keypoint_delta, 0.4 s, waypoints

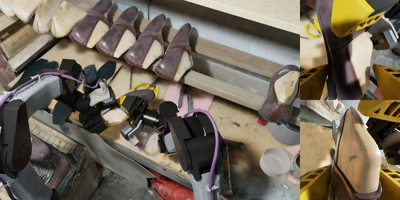R -92 699 493, -91 -1 41, -5 -99 -14, 80. L -149 699 460, 61 79 7, 23 -9 -97, 93. Camera 814, 0 80 60, 100 -1 0

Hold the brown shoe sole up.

R500500500498459494502540506 L500500500488505549511496454
